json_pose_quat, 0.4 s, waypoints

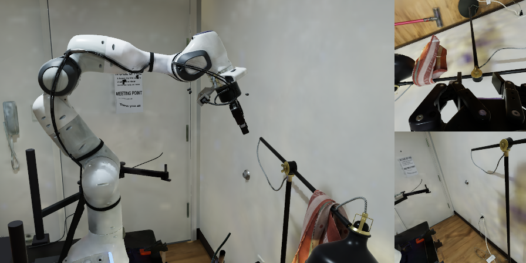R 476 -41 513, 39 -11 -91, 32 95 2, 57. Camera -24 -1216 850, 26 93 -26, 96 -27 0
{"arm": {"position": [0.476, -0.041, 0.513], "rotation": [0.207, 0.161, 0.965, -0.024], "gripper": 0.057}}

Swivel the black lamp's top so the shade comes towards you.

{"arm": {"position": [0.546, -0.099, 0.483], "rotation": [0.126, 0.421, 0.898, -0.015]}}
